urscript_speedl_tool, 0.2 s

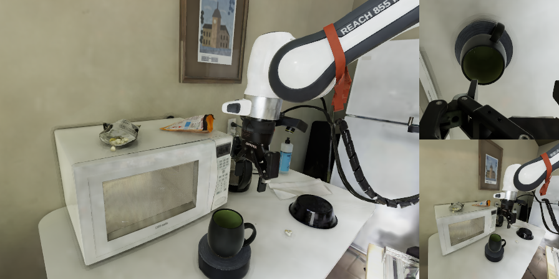R 111 262 497, -6 100 -3, 48 0 -88, 88. Camera 534, 1 29 96, 100 -5 0

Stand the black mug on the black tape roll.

halt
